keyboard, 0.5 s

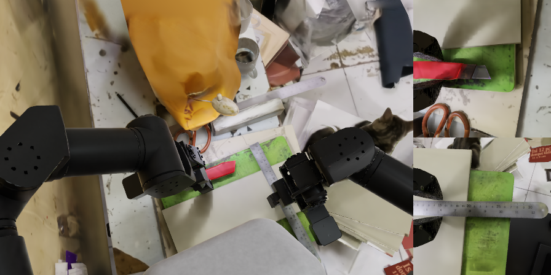R 182 1093 185, -1 100 2, -90 0 -44, 26. L -3 1094 238, 25 96 10, -36 0 93, 30. Camera 1134, 0 96 29, 100 0 0

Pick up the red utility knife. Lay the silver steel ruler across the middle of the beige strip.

R> a1 r11 s1 x15 L> a6 r4 s2 x19
